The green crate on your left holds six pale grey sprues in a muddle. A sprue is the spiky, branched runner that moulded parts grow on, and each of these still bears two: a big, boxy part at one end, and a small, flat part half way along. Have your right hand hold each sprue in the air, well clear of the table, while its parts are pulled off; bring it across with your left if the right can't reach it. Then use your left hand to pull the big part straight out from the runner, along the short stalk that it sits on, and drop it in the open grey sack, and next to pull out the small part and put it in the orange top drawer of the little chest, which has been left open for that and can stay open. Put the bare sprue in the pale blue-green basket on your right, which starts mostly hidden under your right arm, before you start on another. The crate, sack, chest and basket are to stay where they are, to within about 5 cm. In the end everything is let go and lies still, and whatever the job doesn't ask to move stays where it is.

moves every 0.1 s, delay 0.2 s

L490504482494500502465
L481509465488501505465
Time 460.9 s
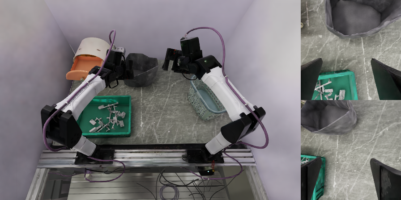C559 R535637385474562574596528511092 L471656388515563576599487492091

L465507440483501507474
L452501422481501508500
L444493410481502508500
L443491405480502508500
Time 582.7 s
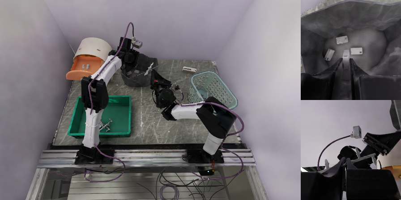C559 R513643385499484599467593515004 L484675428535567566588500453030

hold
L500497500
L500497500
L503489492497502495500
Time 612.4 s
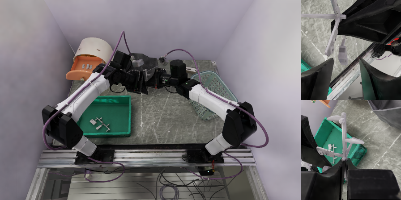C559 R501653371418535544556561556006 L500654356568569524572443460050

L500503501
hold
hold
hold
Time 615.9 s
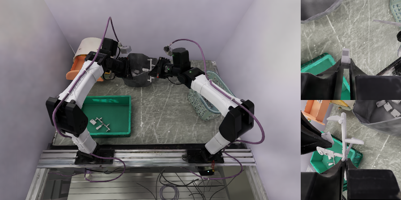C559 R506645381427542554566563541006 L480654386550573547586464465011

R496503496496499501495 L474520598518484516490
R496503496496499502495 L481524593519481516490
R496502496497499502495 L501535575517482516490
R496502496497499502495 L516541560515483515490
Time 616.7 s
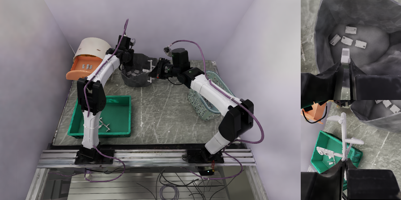C559 R506646381428544553567564538006 L481673423517570569598497480011

R498497497 L498501517506494500490
R499497498 L494500516505494500490
R499497499 L494502513504495500490
R499497500 L495502513503496499490
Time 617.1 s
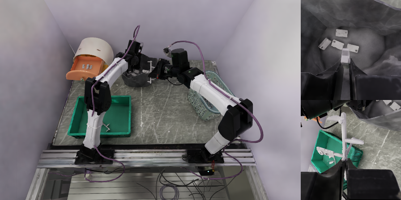C559 R506647380427545552567564537006 L486676424515569571598499480011

R500497500 L497503511503497499490
R500498500 L498504508
L499504504
L501502501
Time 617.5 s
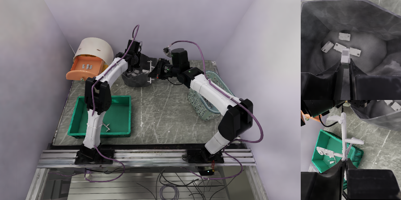C559 R506646380427545552566565538006 L485675427512567573599500484011

hold
hold
L501501498
L501501499
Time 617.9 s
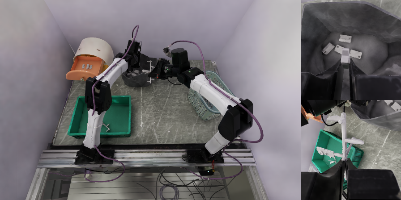C559 R506646380427545552566565538006 L485676428512566574599499485011

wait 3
L501501499
hold
L501501499499501500532
L501501499499501500532
L501500499499501500529
hold
L500500498
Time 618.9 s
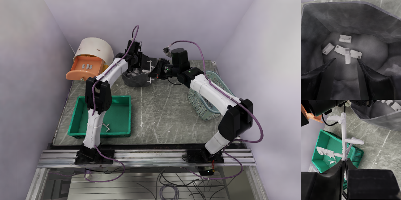C559 R506646380427545552566565538006 L485676428512566574599499485041

L499502497
L499502497
L503496488496504497500
L507490479492507494500
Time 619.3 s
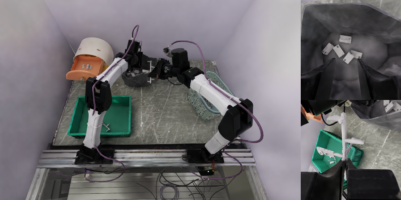C559 R506646380427545552566565538006 L485676428512566574599499485042

L509470461487514483500
L508448448484519474500
L499419437484522462500
L491396431485522455500
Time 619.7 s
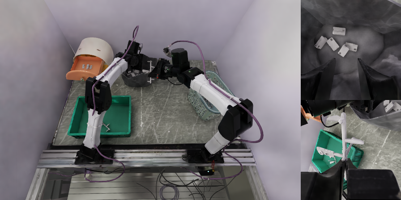C559 R506646380427545552566565538006 L487678420524574563596489476042

L492391428488522453500
L498399427489522454500
L515422423490521459500
L526439421489519464500
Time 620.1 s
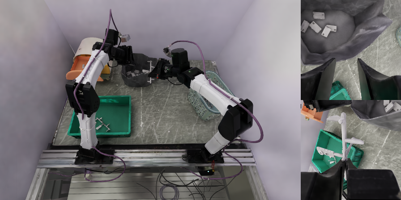C559 R506646380427545552566565538006 L479650406560563550580450467042

L537462426490516471500
L541470439493513477500
L543482461498510484500
L543491477500508489500
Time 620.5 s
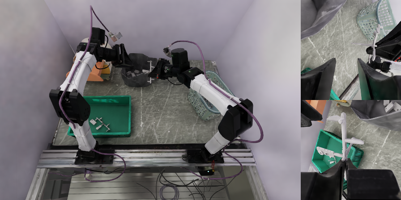C559 R506646380427545552566565538006 L484639387580548535559427466042

L537498489501506492500
L531502495501504494500
L524501497501503496500
L519502498501502497500
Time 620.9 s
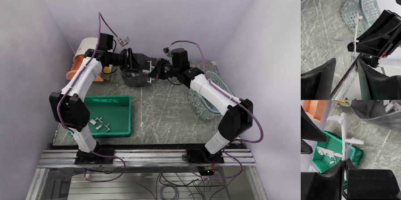C559 R506646380427545552566565538006 L495639382585543529552422465042

L513504499
L508505500
L505507500
L504507500
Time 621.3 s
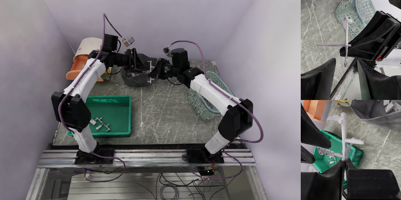C559 R506646380427545552566565538006 L500638381587541528549421463042

L504508500
L504507499
L503506499
L502504500
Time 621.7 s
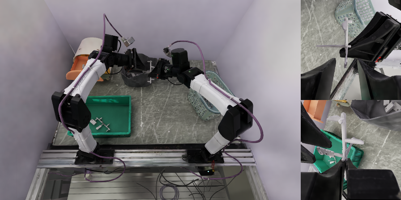C559 R506646380427545552566565538006 L500639381587541528549421463042

L501501500
hold
hold
hold
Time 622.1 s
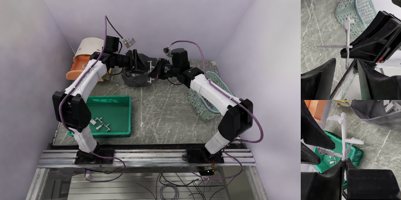C559 R506646380427545552566565538006 L501639381587540528549421463042

hold
L500499500500501500460
L500500500500501500460
L500499500500500500472
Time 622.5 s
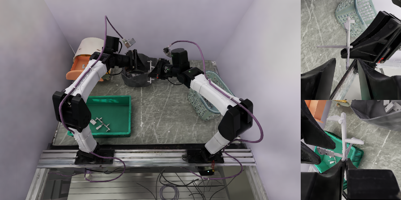C559 R506646380427545552566565538006 L501640381587540528549421463029

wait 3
L497498498499501500497
L495497496
L491494494
L487492492
L482489489499502501497
L475486486
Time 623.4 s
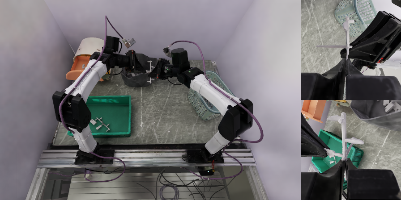C559 R506646380427545552566565538006 L501640381587540527548421463004

R508502499500501496495 L462487489501499507497
R517506498500502492495 L450488493502495512497
R541507496500505483495 L430491505506488522497
R564509495499508475495 L410495518509481530497
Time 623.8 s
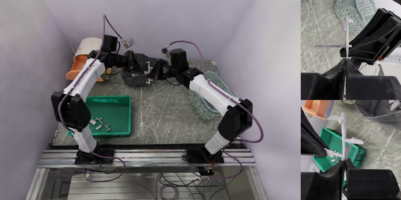C559 R503645377424543549564565541006 L498638378587543523549421463004

R580501488500507470495 L400499526510478537497
R585493482501505468495 L404503526509478540497
R590490479500502466495 L403510529508477542497
R594493477498501465495 L400515531506476543497
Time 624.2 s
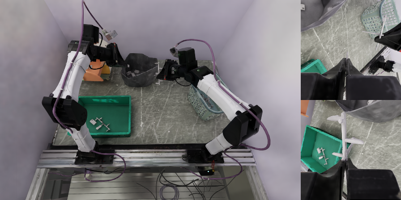C559 R520645377438556555578552535006 L474634387568557545573439468004

R596501477494499465495 L396514533506474543497
R597508476490498464495 L395509535508474543497
R596512476487496465495 L405508534509476539497
R593512475486495466495 L413506537510478535497
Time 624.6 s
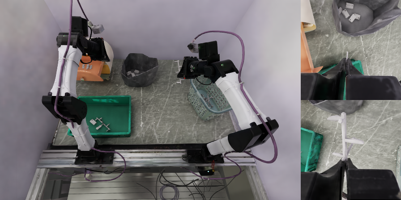C559 R548639374459568561591527531006 L448637398531572562595473484004

R591516476483493468495 L432512539511484526497
R590521477480491470495 L447523538510488519497
R590529484478492473495 L464538529505492512497
R589533489478492476495 L475542523503495508497
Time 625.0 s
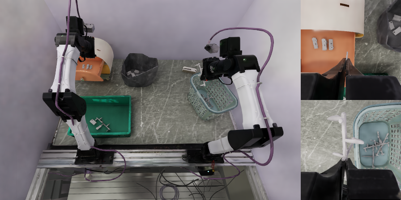C559 R577638369482580557596501528006 L427642407497573569600503501004

R577540496481494481495 L483534516503497505497
R566543503486495485495 L486527511502498504497
R543555503490496490495 L488515507503498503497
R528568503491496494495 L488506505503498503497
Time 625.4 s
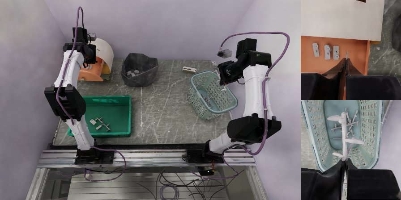C559 R604645366501589545595485528006 L422658411491574566600509504004

R513572501492497497495 L489501504503498503497
R507562502497497498495 L489497503503498503497
R504551504 L489496502503498503497
R504546504502498499495 L490497501502499502497
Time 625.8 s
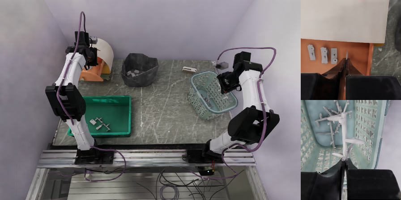C559 R612665365505594535594484531006 L422662412490574566599509504004

R503542505 L490497501502499502497
R503542504500499499495 L490496501502499502497
R501540501498499500495 L491496501
R500538497496499500495 L495496500
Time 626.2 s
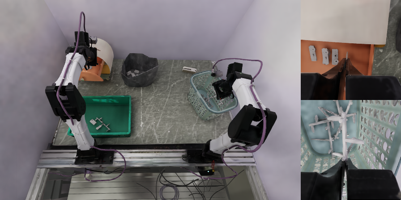C559 R612680364505593535593483532006 L421662412490574567599510504004

R499534495495499501495 L498496500
R499532492493498501495 L500496499
R499525493493498501495 L501496499
R499521494493498501495 L501496499
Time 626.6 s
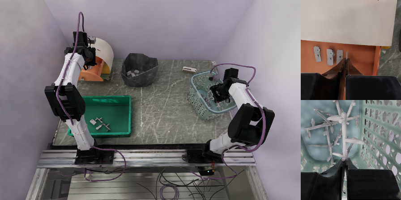C559 R612688364506593537593482531006 L419662412488573567599511505004

R499517494493499502495 L501496499
R499517493493499502495 L501496499
R498517491492499502495 L501496499
R498517491492499502495 L501496499
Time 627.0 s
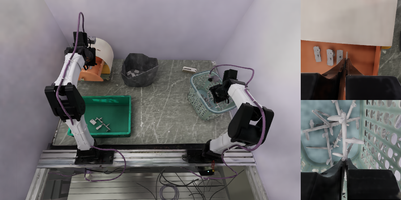C559 R612689365506593537593481532006 L419662412488573567599511505004

R498515491493499502495 L501496499
R499510492495499501495 L501496499
R499504494497499501495 L501497499
R499500496 L501499500
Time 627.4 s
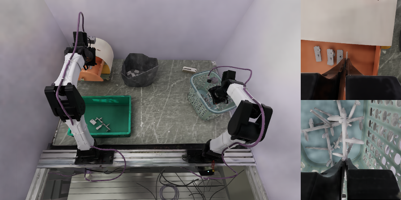C559 R612693363505594532593484533006 L419661412488573567599511505004

R499500498
hold
hold
hold
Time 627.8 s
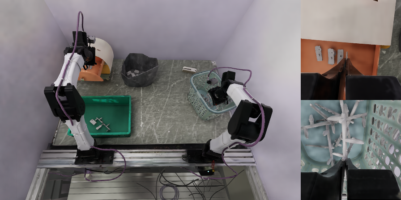C559 R612694362504595531593485534006 L419660412488573568599511505004

hold
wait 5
R500499501500500500533 L500501500500500500540
R500499501500500500533 L500501500500500500540
R500499501500500500528 L500501500500500500536
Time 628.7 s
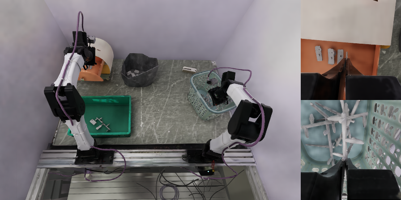C559 R612694362504595531593485534007 L419660412488573568599511505007

R500498501 L500501500500500500506
R500498501
R500498502
R500498502
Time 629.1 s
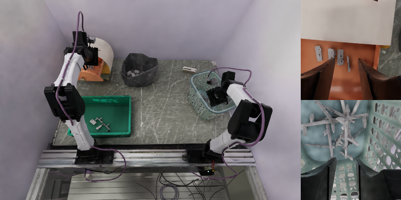C559 R612694362504595530593485534038 L419660412488573568599511505045

R500498502
R500489501 L500493497
R500481500 L501485495498500500500
R499472498499500500500 L502476490
R498468495 L503468487498500499500
R497458490497500501500 L507465479496502497500
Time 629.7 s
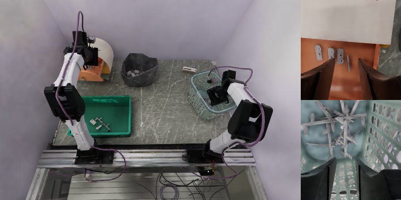C559 R612691363504595530593485534038 L419658411488573568599511505045

R496450485496500501500 L511464470494504494500
R490437486498500502500 L520459460496509487500
R484429487500499503500 L528458452498513481500
R466433486502495506500 L528464446499515477500
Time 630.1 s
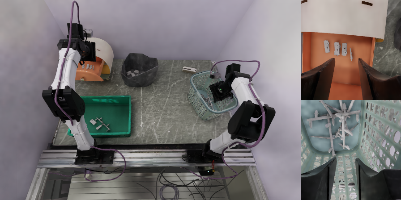C559 R612680363504596529593486534038 L420648408489573568599510504045

R449440485503492509500 L523467446502514476500
R425455479502487512500 L516482456500510481500
R412465475501485514500 L511500466497508485500
R406471475502484515500 L511508483496506490500
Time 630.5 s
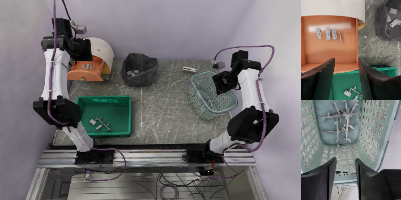C559 R605660364499594533591487540038 L424636395508571570600494495045

R405472477503484516500 L509512491495505493500
R405477482506484516500 L508508495496504495500
R405481485507484517500 L507503496497503496500
R403490486507484517500 L506504496498503496500
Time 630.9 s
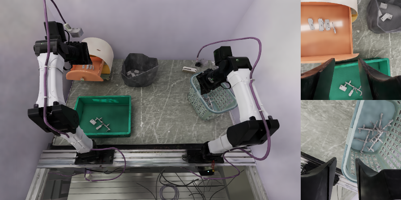C559 R572651358478592532579498561038 L425636389515571569599486492045

R402496489508483518500 L506503496498503496500
R401505488507483519500 L505503497498502497500
R401511486506482519500 L503503498498502498500
R401512487506482519500 L501503499
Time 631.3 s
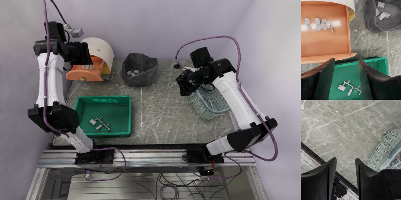C559 R542650353459586529563504578038 L427636389519571568598484490045

R399512488506481519500
R398516490506481519500 L499501501
R398520490505481519500 L499501502
R400526489505481519500 L499501502
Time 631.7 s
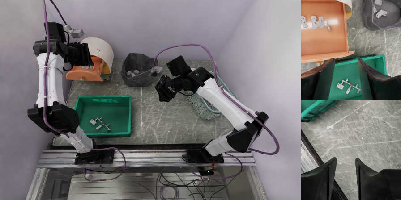C559 R514654347441578521542508590038 L427636388520572567598482490045

R402528489505481519500 L499501502
R406533488505482519500 L499501502
R410535487505482518500 L499500502
R414537486505482518500 L499500502
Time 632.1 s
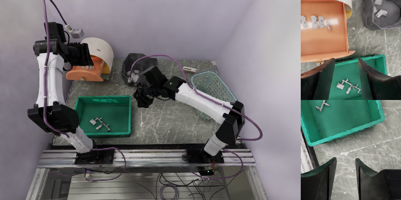C559 R486665342429570509522509597038 L427636388520572566598482489045

R416537486505482518500 L499499501
R420536486505482517500 L499497501
R422532487505483516500 L499497501
R434526488505485514500 L499497500
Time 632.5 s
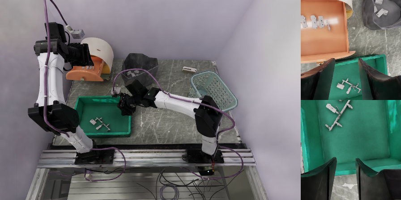C559 R464684337423564496505512599038 L427637388520572566598482489045

R447525488503488511500
R467511491503491509500
R479499495503494508500
R487488497503496507500
